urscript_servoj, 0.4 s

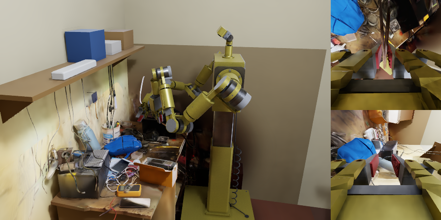R joints -60 84 -140 91 56 -46 59, 545 42 227, 24 88 -41, 10 39 91, 30. L joints -129 -100 130 -111 -45 124 -32, 394 112 250, -3 -38 -92, -65 -70 31, 13. Camera 126 1768 928, 13 -93 -34, -99 -14 0
servoj([-1.0385, 1.4722, -2.4384, 1.5910, 0.9774, -0.7974, 1.0376]) # right
rq_move(163) # right
servoj([-2.2563, -1.7427, 2.2652, -1.9454, -0.7798, 2.1595, -0.5636]) # left
rq_move(216) # left

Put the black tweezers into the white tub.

servoj([-1.0371, 1.4661, -2.4320, 1.6187, 1.0080, -0.8360, 1.0259]) # right
servoj([-2.2563, -1.7420, 2.2626, -1.9511, -0.7815, 2.1624, -0.5657]) # left
rq_move(227) # left
